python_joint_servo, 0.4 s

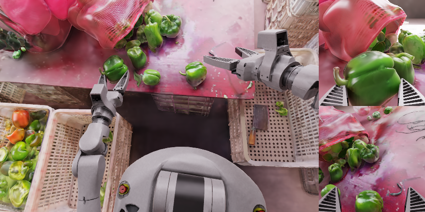R joints -21 -37 -16 -107 77 -68 -12, 640 -58 192, 57 58 -59, 51 -81 -30, 118. L joints 68 2 -12 -116 -4 29 -4, 601 355 64, 93 11 -34, 11 -99 0, 93. Camera 269 19 772, 28 17 -94, 15 -98 -13
right.servo_j([-0.366, -0.643, -0.274, -1.859, 1.339, -1.193, -0.205])
right.gripper.move(0.118)
left.servo_j([1.184, 0.038, -0.216, -2.029, -0.075, 0.503, -0.076])
left.gripper.move(0.093)

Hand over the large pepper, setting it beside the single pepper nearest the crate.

right.gripper.move(0.120)
left.servo_j([1.291, 0.168, -0.331, -2.286, -0.162, 0.646, -0.265])
left.gripper.move(0.088)
